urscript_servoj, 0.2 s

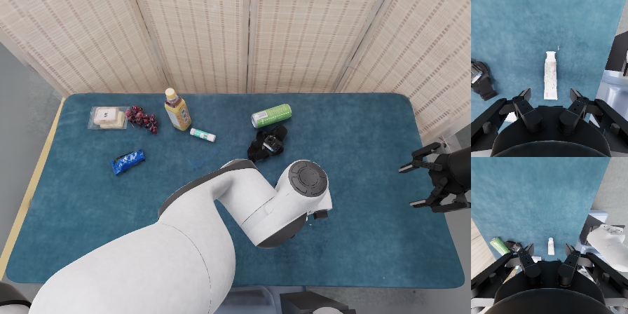R joints -4 -26 -28 -141 5 108 14, 338 -416 293, 1 33 -94, -100 1 -1, 70. L joints -18 11 -31 -134 9 144 -13, 332 -144 118, 0 -1 -100, -100 -2 0, 85. Camera 206 -14 858, 39 -1 -92, -8 -100 -2
servoj([-0.0758, -0.4619, -0.4943, -2.4618, 0.0868, 1.8905, 0.2475]) # right
rq_move(46) # right
servoj([-0.3107, 0.1903, -0.5483, -2.3451, 0.1648, 2.5100, -0.2210]) # left
rq_move(0) # left

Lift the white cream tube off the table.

servoj([-0.0775, -0.4361, -0.5003, -2.4449, 0.1020, 1.8775, 0.2266]) # right
servoj([-0.3155, 0.2133, -0.5442, -2.3308, 0.1830, 2.5059, -0.2391]) # left
